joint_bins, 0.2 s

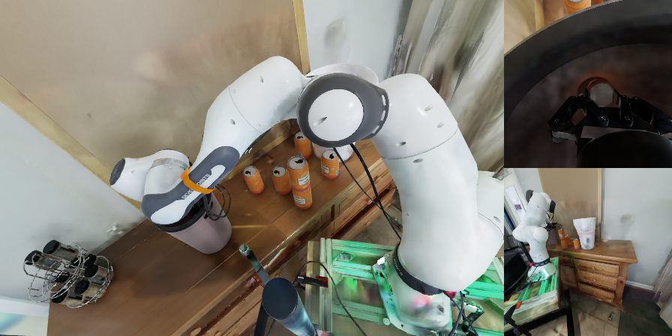R joints 51 38 49 -91 -39 101 -25, 630 -57 117, -19 -19 -96, -70 71 0, 58. Camera 229 228 725, 34 -60 -73, -94 -21 -27

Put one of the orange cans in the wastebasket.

128 129 128 129 128 126 126 207
